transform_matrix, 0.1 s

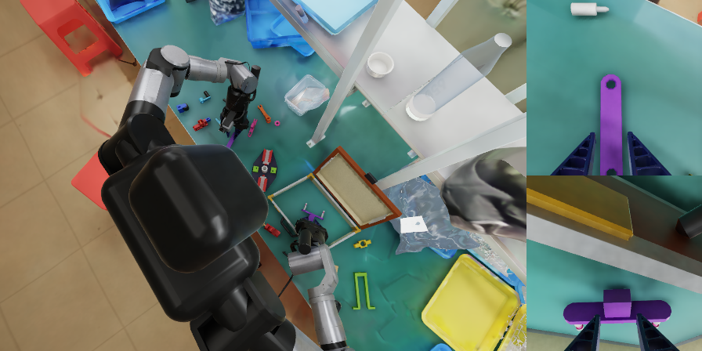R 302 -178 33, 36 21 -91, -51 86 0, 30. L 240 306 32, -51 -28 -81, -50 87 1, 27. Camera 118 -109 1044, 13 19 -97, 81 -58 0
right matrix: -0.783 -0.507 0.361 0.302 -0.459 0.862 0.215 -0.178 -0.420 0.002 -0.908 0.033; gripper: 0.030
left matrix: -0.701 -0.499 -0.509 0.240 -0.413 0.866 -0.281 0.306 0.581 0.013 -0.814 0.032; gripper: 0.027

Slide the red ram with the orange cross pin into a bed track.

right matrix: -0.783 -0.506 0.362 0.300 -0.458 0.863 0.216 -0.179 -0.421 0.003 -0.907 0.046
left matrix: -0.702 -0.500 -0.507 0.244 -0.412 0.866 -0.283 0.307 0.581 0.011 -0.814 0.044; gripper: 0.026
